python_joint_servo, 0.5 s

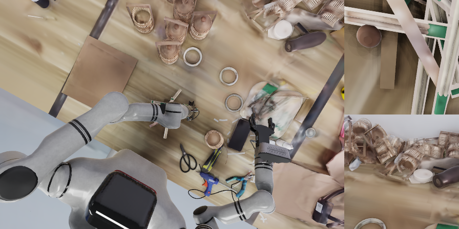R joints 1 122 -55 -96 -128 -66 127, 429 -332 197, 79 20 -58, 25 -97 1, 66. L joints -71 -128 150 37 117 40 -9, 324 -92 12, 17 -29 -94, 88 48 1, 14. Camera 295 20 961, -5 -3 -100, 50 -86 0
right.servo_j([0.010, 2.124, -0.957, -1.676, -2.233, -1.150, 2.208])
right.gripper.move(0.066)
left.servo_j([-1.241, -2.238, 2.621, 0.653, 2.048, 0.697, -0.151])
left.gripper.move(0.014)

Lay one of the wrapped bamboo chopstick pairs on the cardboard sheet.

left.servo_j([-1.248, -2.228, 2.651, 0.659, 2.028, 0.685, -0.172])
left.gripper.move(0.000)
